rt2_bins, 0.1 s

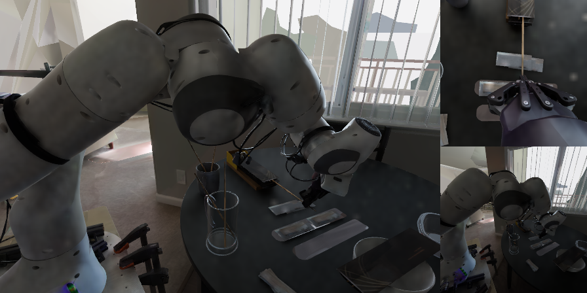R 685 -82 59, 5 41 -91, 99 -11 0, 4. Camera 52 -504 562, 51 76 -39, 83 -56 1

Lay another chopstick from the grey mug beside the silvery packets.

0 128 131 128 128 128 128 255
